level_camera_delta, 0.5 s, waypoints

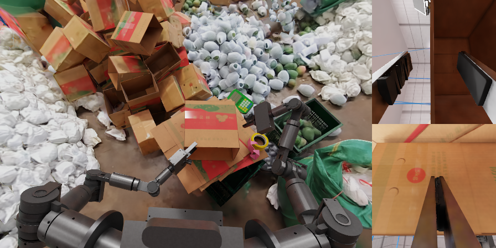R 354 1120 620, -62 78 1, -3 0 -100, 0. L 51 1081 470, 70 0 72, 0 100 -1, 50. Camera 2031, 1 87 49, 100 -1 0

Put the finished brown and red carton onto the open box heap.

R500500500500500500500 L510499509500500500501
